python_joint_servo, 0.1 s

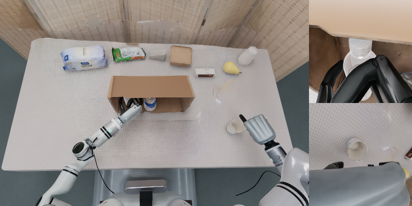R joints 35 -70 -52 -75 -69 109 -20, 339 -447 170, 30 -2 -95, 82 51 25, 77, tips -3 89 131, -12 150 143, -18 80 87, -32 84 75, -49 86 65. L joints -7 -128 -70 -79 42 -30 213, 467 91 156, 85 20 -49, 22 -98 -1, 56, tips 21 88 127, 42 134 145, 31 82 79, 47 86 69, 60 82 57. Camera 148 4 969, 33 -4 -94, 2 -100 4
right.servo_j([0.619, -1.214, -0.901, -1.317, -1.203, 1.909, -0.343])
right.gripper.move(0.077)
right.move_thumb(-0.003, 0.089, 0.131)
right.move_index(-0.012, 0.150, 0.143)
right.move_middle(-0.018, 0.080, 0.087)
right.move_ring(-0.032, 0.084, 0.075)
right.move_little(-0.049, 0.086, 0.065)
left.servo_j([-0.124, -2.233, -1.215, -1.372, 0.726, -0.532, 3.726])
left.gripper.move(0.056)
left.move_thumb(0.021, 0.088, 0.127)
left.move_index(0.042, 0.134, 0.145)
left.move_middle(0.031, 0.082, 0.079)
left.move_ring(0.047, 0.086, 0.069)
left.move_little(0.060, 0.082, 0.057)

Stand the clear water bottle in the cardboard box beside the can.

right.gripper.move(0.083)
right.move_thumb(-0.003, 0.090, 0.131)
left.servo_j([-0.148, -2.216, -1.194, -1.340, 0.637, -0.531, 3.776])
left.gripper.move(0.032)
left.move_thumb(0.021, 0.087, 0.127)
